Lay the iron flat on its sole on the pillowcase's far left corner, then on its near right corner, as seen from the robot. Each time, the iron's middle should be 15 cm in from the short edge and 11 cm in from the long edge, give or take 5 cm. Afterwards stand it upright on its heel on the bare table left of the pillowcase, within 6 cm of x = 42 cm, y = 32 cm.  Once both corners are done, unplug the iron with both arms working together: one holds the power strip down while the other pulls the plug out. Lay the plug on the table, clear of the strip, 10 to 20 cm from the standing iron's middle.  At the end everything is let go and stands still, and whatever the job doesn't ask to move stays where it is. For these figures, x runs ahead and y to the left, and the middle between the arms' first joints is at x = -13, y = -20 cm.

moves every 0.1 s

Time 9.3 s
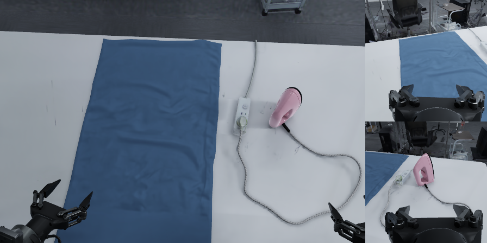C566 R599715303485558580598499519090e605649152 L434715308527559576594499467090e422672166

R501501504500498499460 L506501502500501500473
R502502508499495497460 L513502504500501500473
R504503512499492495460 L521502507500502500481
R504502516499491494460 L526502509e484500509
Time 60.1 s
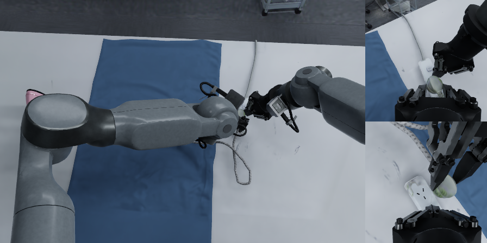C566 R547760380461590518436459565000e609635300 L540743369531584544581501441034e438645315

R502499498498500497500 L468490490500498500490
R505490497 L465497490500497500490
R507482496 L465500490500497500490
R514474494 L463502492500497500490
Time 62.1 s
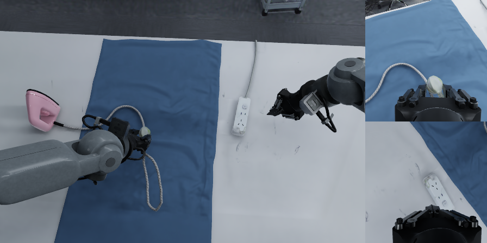C566 R563741370463591517435461566000e624620288 L468743353519584551593501463034e385638280

L464503491499496500490
L464502492500497500490
L462502493500496501490
L463503492500496500490
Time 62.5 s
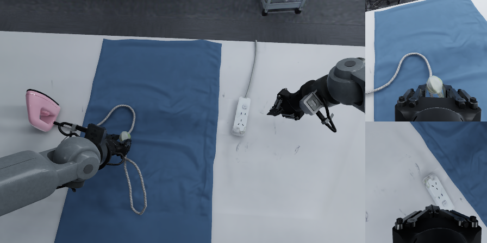C566 R563741370463591517435461566000e624620288 L454744350517584552594501467034e378637269

L464502492500496500490
L461502492500496501490
L463502492500496500490
L462502493500496500490
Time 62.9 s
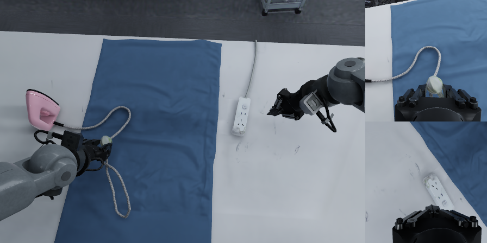C566 R563741370463591517435461566000e624620288 L440744346515583553596501472034e374634258

L462502493500496501490
L460502494500495501490e492498473
L461502494499496500490e493498473
L460503493499496500490
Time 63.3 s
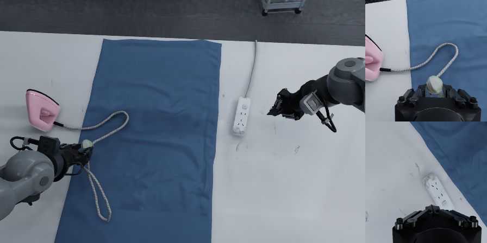C566 R563741370463591517435461566000e624620288 L426745343513584553597500476034e371633248

L459503493500495501490
L460503493500495501490
L461503492500496501490
L460505492500496501490
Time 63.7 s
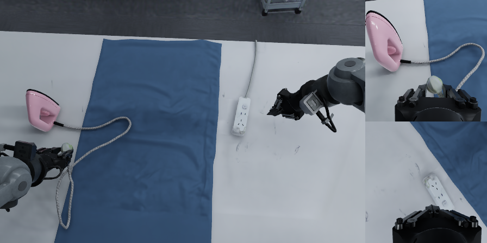C566 R563741370463591517435461566000e624620288 L412745341509583554598501482034e370630241

L460508492499496501490
L461511492499497501490
L461513493500497500490
L462517492
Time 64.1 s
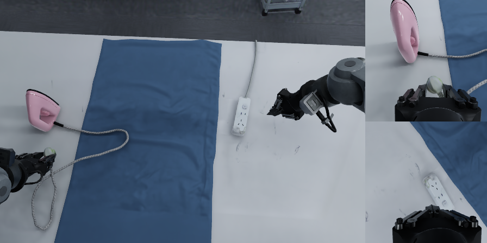C566 R563741370463591517435461566000e624620288 L399749338508583555599500485034e369629237

L466517493
L475514495
L482514496
L488514497
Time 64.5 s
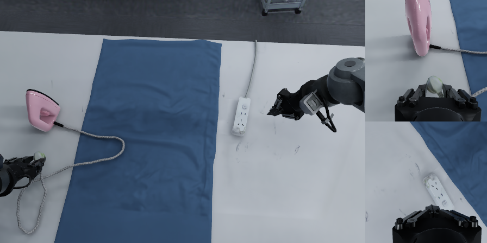C566 R563741370463591517435461566000e624620288 L391754337508583555599500486034e370629237

L489514496
L490512497
L492510497
L493508497
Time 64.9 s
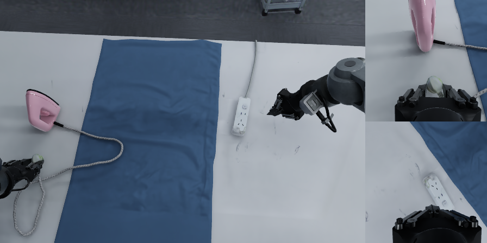C566 R563741370463591517435461566000e624620288 L388758337507583555599501485034e370630240

L495506497
L496506498
L497507498
L498506498
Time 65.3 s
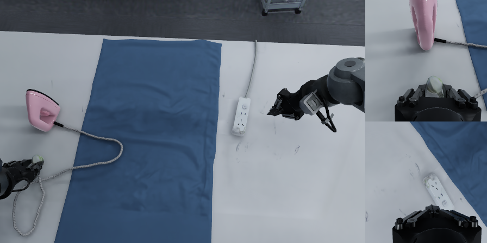C566 R563741370463591517435461566000e624620288 L387760337507583555599501485034e370631241

L497505497
L498505498
L498504498
L498503498
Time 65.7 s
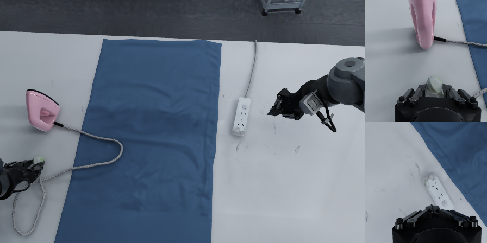C566 R563741370463591517435461566000e624620288 L388761337507583555599501485034e370631241

L497502498
L497502498
L497502498
L498502498
L499501498
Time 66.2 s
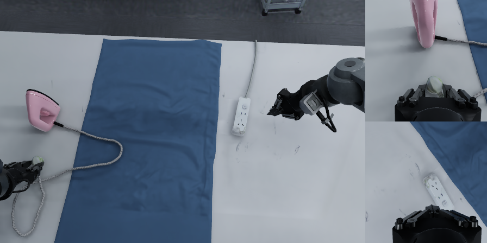C566 R563741370463591517435461566000e624620288 L387761336507584554599501486034e370631241

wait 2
R500500500500500500540 L499500499500500501537
R500500500500500500540 L499500499500500501537
R500500500500500500532 L500500499500500500533
R500500500500500500512 L500500500500500500514
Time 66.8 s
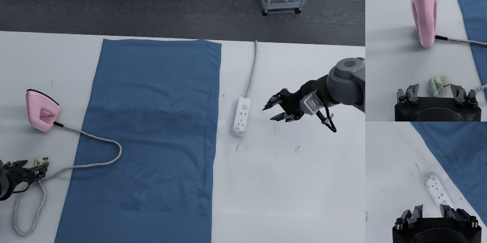C566 R563741370463591517435461566038e624620288 L387761336507584554599502486069e370631241

hold
hold
hold
hold
L499490494
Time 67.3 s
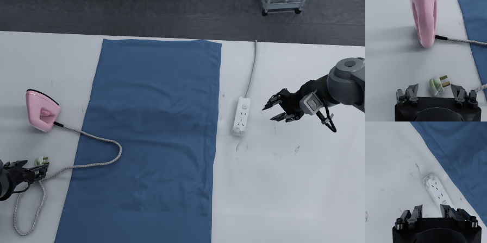C566 R563741370463591517435461566038e624620288 L387761335507584554599502486070e370630240

L498480488
L498469489
L503465494
L503468497
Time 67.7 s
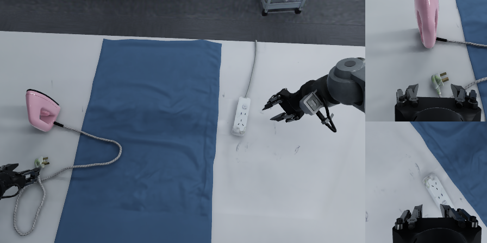C566 R563741370463591517435461566038e624620288 L385750330506584554599502486070e369626230

L503474498
L502478498
L502480499
L501484499
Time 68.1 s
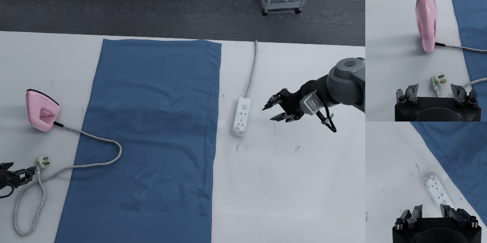C566 R563741370463591517435461566038e624620288 L386742328506584554599502486070e370623223

L501487500
L501489500
L501491501
L501492501
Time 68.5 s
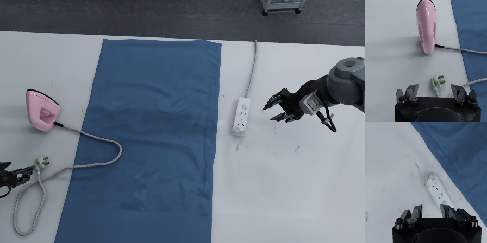C566 R563741370463591517435461566038e624620288 L386739328506584554599502486070e370622220

L501492501
L501492501e500494499
L500492501e500494499
L500496500
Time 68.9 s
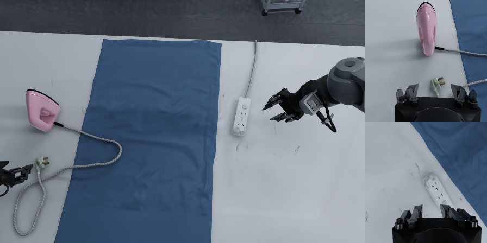C566 R563741370463591517435461566038e624620288 L385736328506584554599502486070e370621219

hold
hold
hold
hold
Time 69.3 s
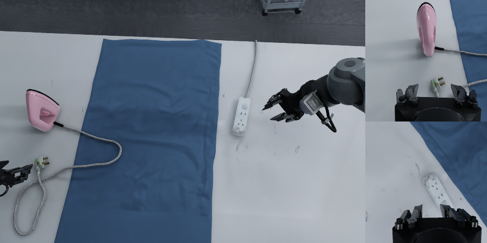C566 R563741370463591517435461566038e624620288 L385736328506584554599502486070e370621219

hold
hold
hold
hold
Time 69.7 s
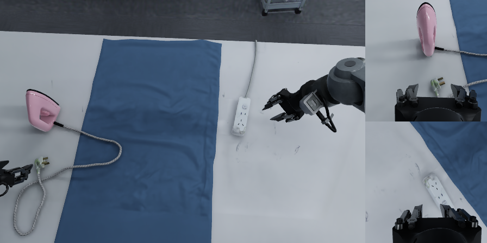C566 R563741370463591517435461566038e624620288 L386736328506584554599502486070e370621219

hold
hold
hold
hold
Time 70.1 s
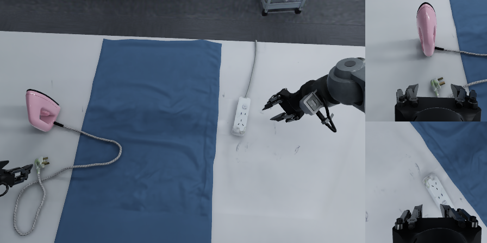C566 R563741370463591517435461566038e624620288 L386736328506584554599502486070e370621219

done
